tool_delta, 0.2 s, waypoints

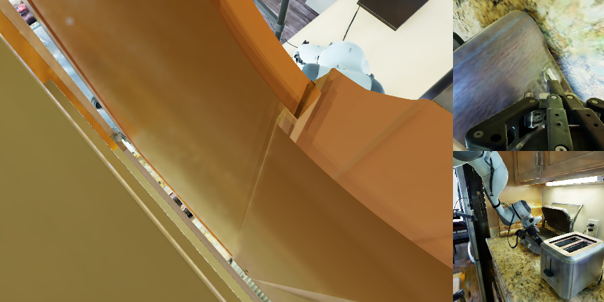R 14 1143 162, -57 68 45, 4 57 -82, 1. Camera 1484, 0 93 35, 100 0 0

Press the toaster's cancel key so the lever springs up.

R497495501505503497499
